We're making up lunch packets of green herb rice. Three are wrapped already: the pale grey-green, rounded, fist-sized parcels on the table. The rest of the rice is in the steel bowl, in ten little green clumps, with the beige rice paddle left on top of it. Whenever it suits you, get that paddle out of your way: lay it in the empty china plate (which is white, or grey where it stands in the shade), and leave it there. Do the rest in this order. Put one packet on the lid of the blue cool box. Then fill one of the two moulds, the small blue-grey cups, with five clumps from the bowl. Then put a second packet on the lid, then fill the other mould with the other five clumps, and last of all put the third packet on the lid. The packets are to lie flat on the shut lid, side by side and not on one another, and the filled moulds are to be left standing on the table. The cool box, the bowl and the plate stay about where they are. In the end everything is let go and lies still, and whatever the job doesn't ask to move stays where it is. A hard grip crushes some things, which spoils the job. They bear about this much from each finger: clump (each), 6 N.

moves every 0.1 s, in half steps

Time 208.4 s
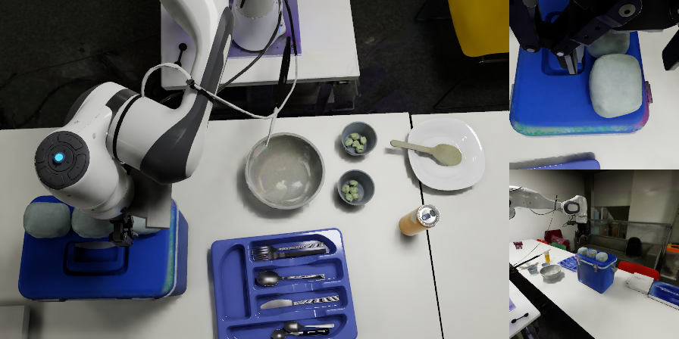C573 R437715292500600500503500400088e487648401

hold
hold
hold
hold
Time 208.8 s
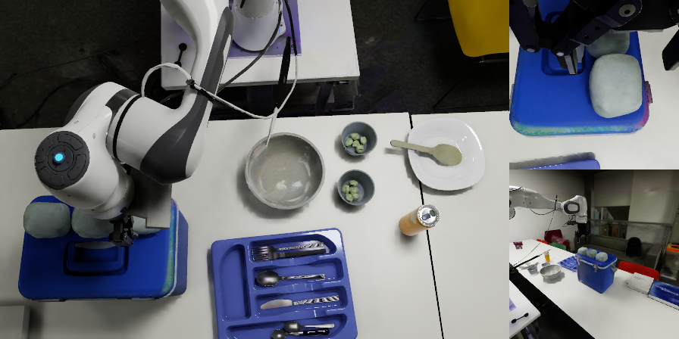C573 R437715292500600500503500400088e487648401

hold
hold
hold
hold
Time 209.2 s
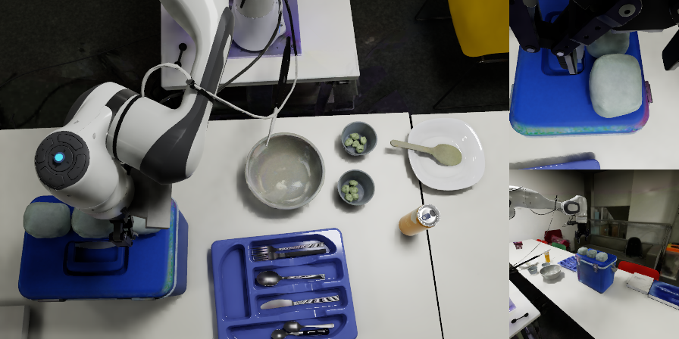C573 R437715292500600500503500400088e487648401

done
